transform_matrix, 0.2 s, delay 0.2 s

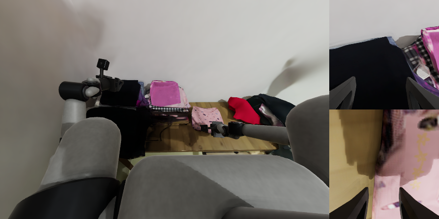R 418 -292 34, 39 -4 -92, 92 -8 39, 34. L 559 328 353, 90 -23 -37, -28 -96 -7, 57. Base. Camera 64 58 624, 70 -1 -71, -1 -100 0
right matrix: 0.089 0.918 0.387 0.418 0.996 -0.081 -0.037 -0.292 -0.002 0.389 -0.921 0.034; gripper: 0.034
left matrix: 0.337 -0.275 0.900 0.559 -0.163 -0.959 -0.232 0.328 0.927 -0.069 -0.368 0.353; gripper: 0.057
base: 0.000 0.000 0.000

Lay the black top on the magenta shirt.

right matrix: 0.081 0.928 0.363 0.417 0.997 -0.077 -0.027 -0.290 0.003 0.364 -0.931 0.054; gripper: 0.035
left matrix: 0.597 -0.488 0.637 0.574 -0.475 -0.855 -0.210 0.331 0.646 -0.177 -0.742 0.347
base: 0.000 0.000 0.001
